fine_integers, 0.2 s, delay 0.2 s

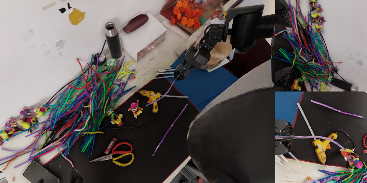R 244 -137 83, 1 52 -85, 95 25 17, 3. L 264 446 223, 73 -31 -61, -39 -92 -1, 92. Camera 159 195 754, 23 -21 -95, -68 -73 0
24387,-13717,8349,-16265,-22237,-6412,325,26386,44649,22314,26166,-5413,13005,9240

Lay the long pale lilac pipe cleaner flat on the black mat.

16792,-6347,6139,-16375,-21845,-6796,0,26386,44649,22314,26166,-5413,13005,9240
